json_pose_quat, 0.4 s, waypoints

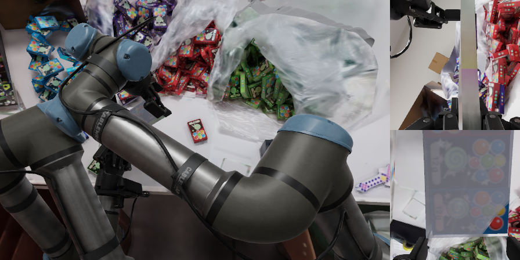R 559 96 209, 2 -48 -88, 95 28 -13, 88. L 489 237 132, 99 -12 9, 1 -49 -87, 23. Camera 81 22 1023, 43 -1 -90, -2 -100 0
{"right": {"position": [0.559, 0.096, 0.209], "rotation": [0.154, 0.568, 0.785, -0.197], "gripper": 0.088}, "left": {"position": [0.489, 0.237, 0.132], "rotation": [0.334, -0.561, 0.378, -0.656], "gripper": 0.023}}

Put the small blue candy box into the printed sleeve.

{"right": {"position": [0.571, 0.063, 0.221], "rotation": [0.154, 0.568, 0.784, -0.197]}, "left": {"rotation": [0.334, -0.561, 0.378, -0.657], "gripper": 0.000}}
